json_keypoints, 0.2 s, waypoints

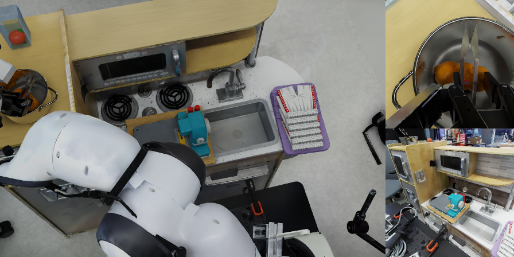R 586 439 479, 40 -34 -85, -64 -77 0, 31. Camera -21 131 1462, 41 -8 -91, -19 -98 0
{"arm": {"points": [538.0, 479.8, 581.7, 602.3, 459.0, 479.2, 569.3, 419.5, 479.4]}}

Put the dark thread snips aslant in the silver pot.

{"arm": {"points": [536.2, 478.6, 583.2, 599.9, 457.9, 480.5, 567.1, 418.8, 480.6]}}
